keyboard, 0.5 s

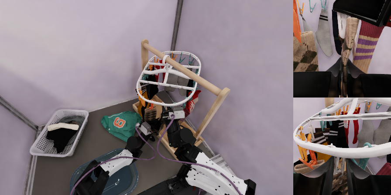R 98 520 414, -13 -28 95, 99 1 14, 18. L 83 614 405, 62 -53 58, 68 -1 -74, 4. Camera 916, 0 73 68, 100 0 0

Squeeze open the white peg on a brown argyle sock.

R> r11 s6 x6 L> a22 f7 s21 x4
